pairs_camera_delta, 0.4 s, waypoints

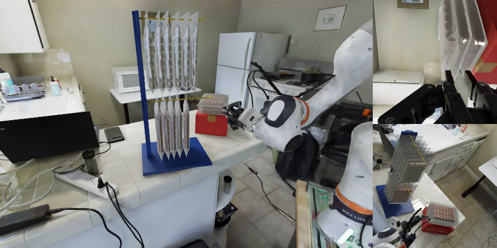R 183 -62 839, -45 -36 82, 1 91 41, 21. Camera 466, 0 -91 -42

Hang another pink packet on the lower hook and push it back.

position x=-23 y=-19 z=+39 rotation rx=+1.0 ry=-0.9 rz=+1.0 grip=+1
